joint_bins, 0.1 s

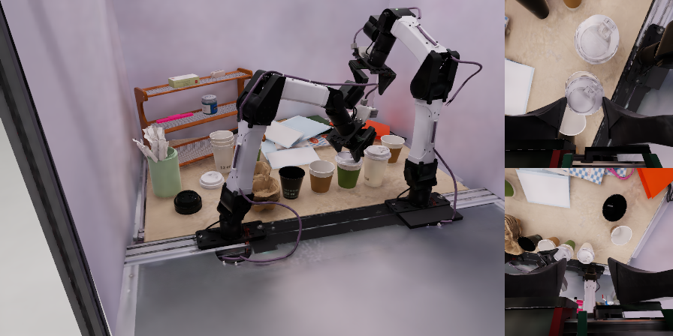R joints 6 96 122 -96 -5 -1, 294 -258 307, 32 12 -94, 15 -99 -7, 85. L joints -70 106 88 -34 1 2, 163 -133 145, 20 -58 -79, -95 -32 0, 73. Camera -779 419 675, 85 -20 -49, -23 -97 -1

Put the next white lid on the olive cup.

128 128 128 128 128 128 253 128 128 127 129 128 128 210
